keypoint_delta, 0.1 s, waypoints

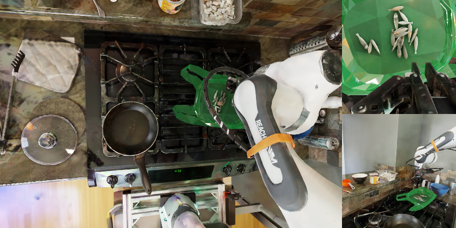R 358 613 83, -3 100 0, -91 -3 41, 16. Camera 770, 21 98 -1, 98 -21 0

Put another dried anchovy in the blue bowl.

R487515510512498496504501501
